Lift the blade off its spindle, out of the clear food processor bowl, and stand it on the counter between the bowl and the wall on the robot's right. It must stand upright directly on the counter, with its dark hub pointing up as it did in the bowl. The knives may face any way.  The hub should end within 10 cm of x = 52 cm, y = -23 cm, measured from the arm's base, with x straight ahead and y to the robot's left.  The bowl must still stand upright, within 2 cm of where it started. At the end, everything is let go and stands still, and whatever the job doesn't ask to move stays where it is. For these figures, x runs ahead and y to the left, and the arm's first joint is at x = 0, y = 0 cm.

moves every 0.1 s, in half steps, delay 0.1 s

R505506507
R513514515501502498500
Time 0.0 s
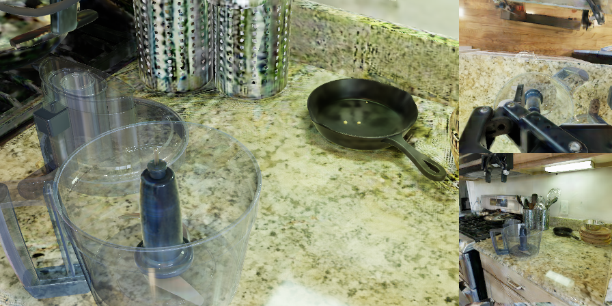C537 R461560362488598486413496548088e399490275

R530534535504504497500
R544550551505506494500
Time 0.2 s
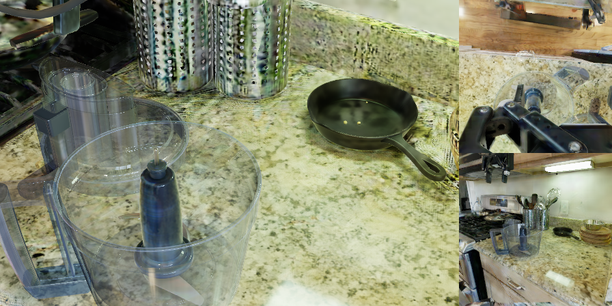C537 R462561364488599487413496548088e399490276

R561574566508508493500
R572590575508510493500
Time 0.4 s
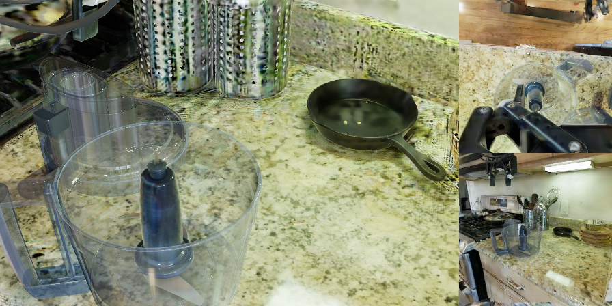C537 R465564367490599489413496549088e401489278

R576606577508512493500
R577614575509514491500
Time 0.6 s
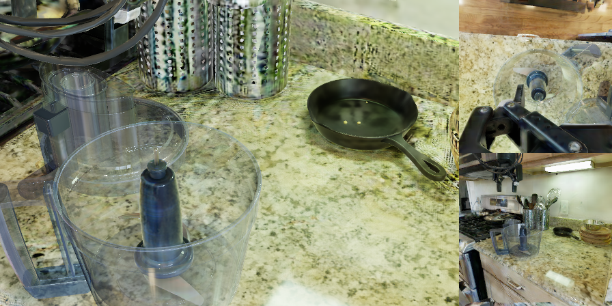C537 R470571373492599492414497550088e404488283

R567620564509514491500
R557620552509514491500
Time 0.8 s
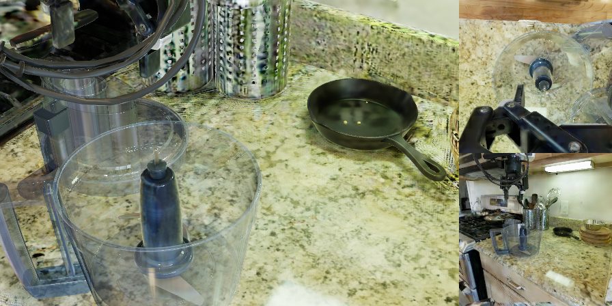C537 R476582380495600496415498553088e409486290

R541606534506512492500
R530592521506510492500
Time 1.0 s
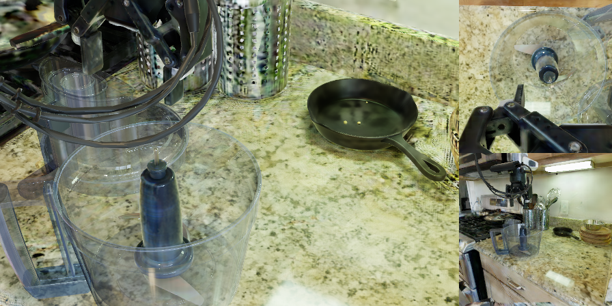C537 R479591384497600498416498555088e412486295

R520566510505508494500
R513546502505508494500
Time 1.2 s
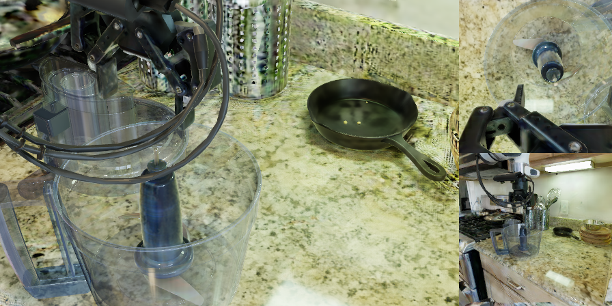C537 R481597386498600500417498556088e415486298

R508522497503506495500
R507508495
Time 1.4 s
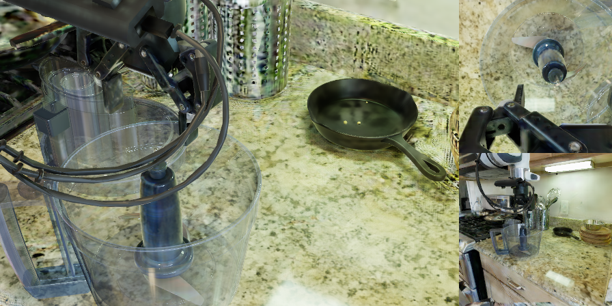C537 R481600386499600501418498557088e415486299

R507500495
R507498495
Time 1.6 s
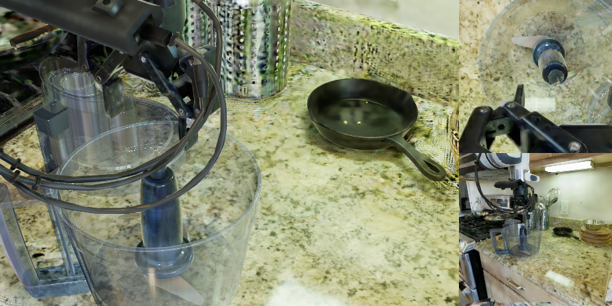C537 R481600386499600501418499557088e415486299

R507498495
R505498494
R505498494
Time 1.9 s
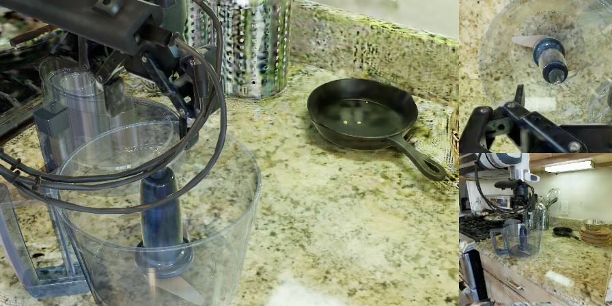C537 R482600386499600501418499558088e415486299

R503498495
R500498496
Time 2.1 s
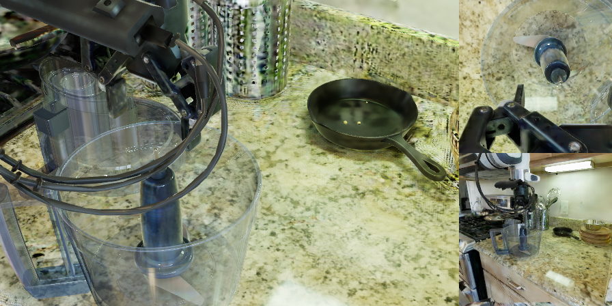C537 R482600386500600501419499558088e415486299

hold
hold
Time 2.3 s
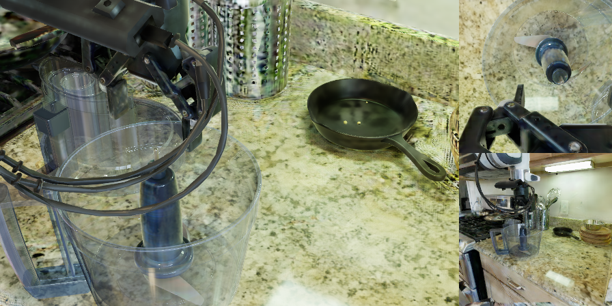C537 R482601385500600501419500558088e415486299

hold
hold
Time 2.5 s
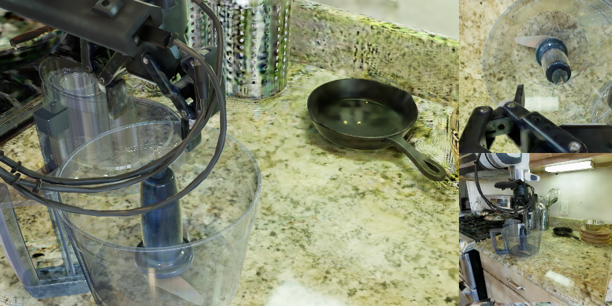C537 R482600385500600501419500558088e415486298

hold
hold
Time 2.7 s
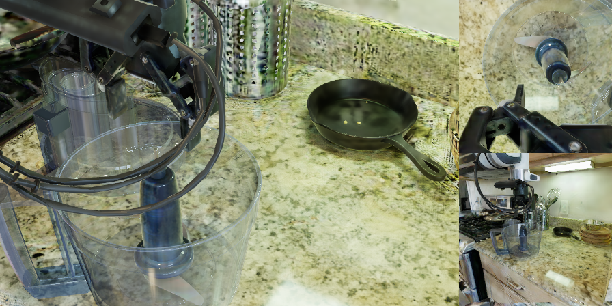C537 R482600385500600501419500558088e415486298

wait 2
R502502501
R502506501
R502516501
R502528501
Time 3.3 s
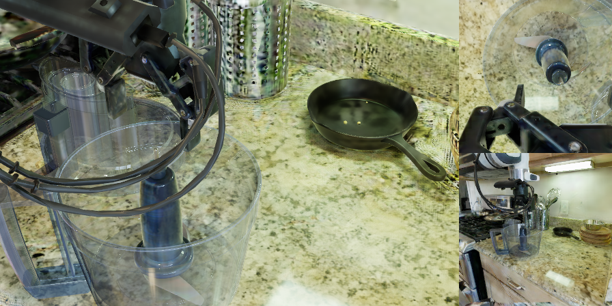C537 R482600385500600501419500558088e415486298

R502544501
R502558501
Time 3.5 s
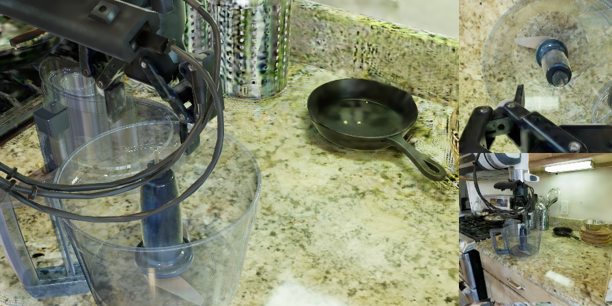C537 R482602385501600501419500558088e415486298

R504566502
R505572503
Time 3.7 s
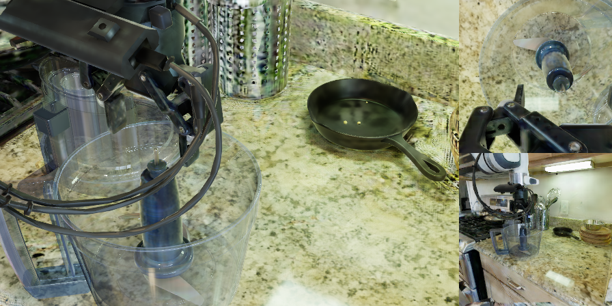C537 R481605385501600501419500558088e416486299

R506564505
R506556505
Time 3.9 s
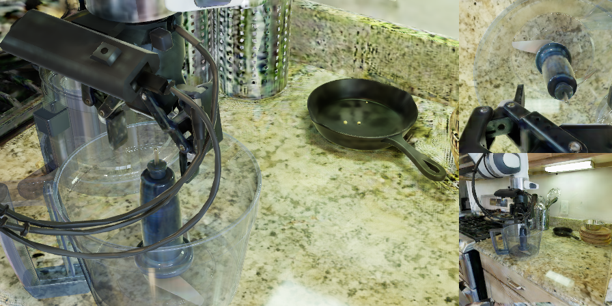C537 R481611384501600501419500558088e418486302

R506540505
R505528504
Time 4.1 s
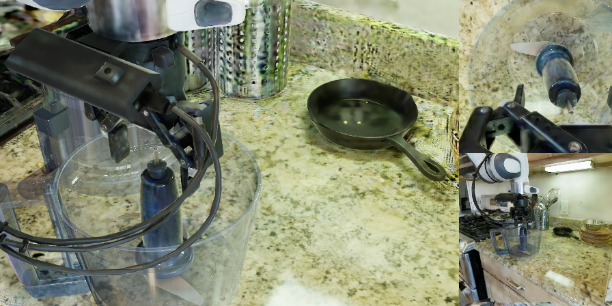C537 R481614384501600501419500558088e419486304

R505516504
R505510504
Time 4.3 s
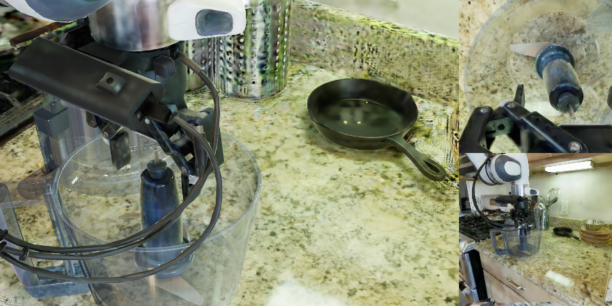C537 R481616384500600501419500558088e420486305

R505506504
R505506504
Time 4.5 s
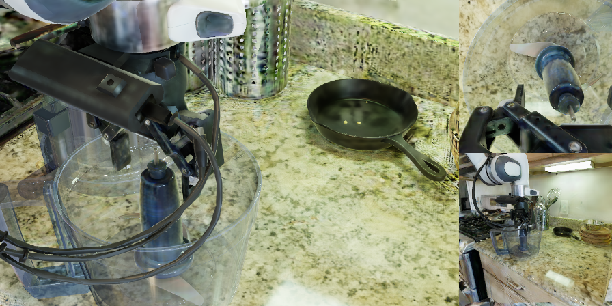C537 R481616385500600501419500558088e420486305

R505506504
R505504504
R505502504
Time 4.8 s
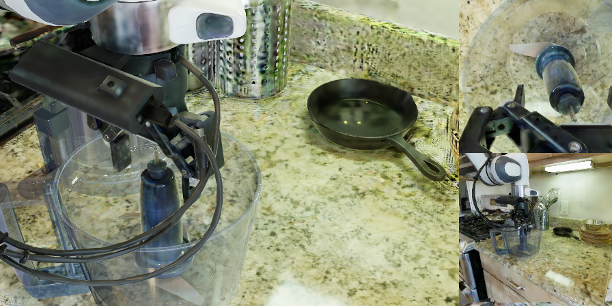C537 R481616385500600501419500558088e420486305

R505500504
R505498504
